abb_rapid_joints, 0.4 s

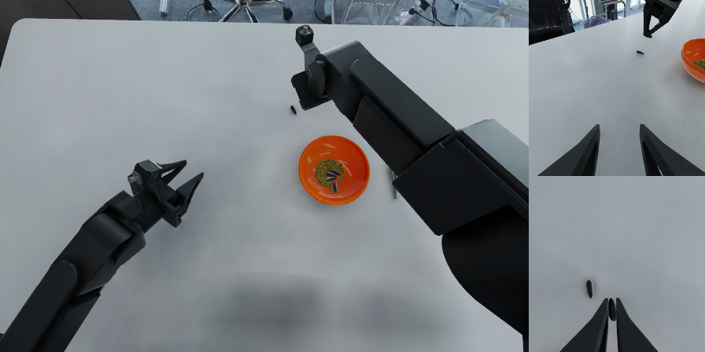R joints -64 6 75 -35 -66 -5 59, 642 -74 54, 27 11 -96, 41 -91 1, 7. L joints 12 -36 -29 101 38 -6 -31, 453 165 100, 72 -51 -47, -58 -81 0, 39. Camera 349 22 552, 21 1 -98, 1 -100 0
T_ROB_R: MoveAbsJ [-64.4,6.0,75.2,-35.1,-65.9,-4.7,58.8], vmax, fine, tool0;
T_ROB_R: g_MoveTo 7.2;
T_ROB_L: MoveAbsJ [11.8,-36.2,-29.0,100.9,37.5,-5.7,-30.8], vmax, fine, tool0;
T_ROB_L: g_MoveTo 39.0;

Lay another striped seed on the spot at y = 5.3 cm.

T_ROB_R: MoveAbsJ [-62.6,3.0,75.8,-27.7,-66.0,-1.5,56.4], vmax, fine, tool0;
T_ROB_R: g_MoveTo 5.2;
T_ROB_L: g_MoveTo 40.0;
